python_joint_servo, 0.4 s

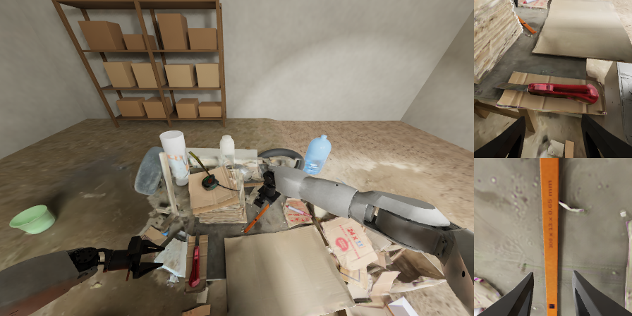R joints -67 -27 89 66 18 7 73, 681 -102 39, 0 0 -100, 68 74 0, 36. L joints 44 90 -87 -105 53 -24 41, 386 342 115, 24 -87 -43, -96 -26 0, 52. Torso joints -625. Base. Camera 153 61 727, 81 0 -58, 1 -100 0
right.servo_j([-1.176, -0.478, 1.551, 1.149, 0.310, 0.115, 1.276])
right.gripper.move(0.036)
left.servo_j([0.764, 1.564, -1.523, -1.835, 0.933, -0.423, 0.723])
left.gripper.move(0.052)
torso.move(-0.625)
base.move(0.000, 0.000, 0.000)

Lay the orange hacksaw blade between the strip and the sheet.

right.servo_j([-1.168, -0.469, 1.555, 1.128, 0.316, 0.121, 1.262])
left.gripper.move(0.053)
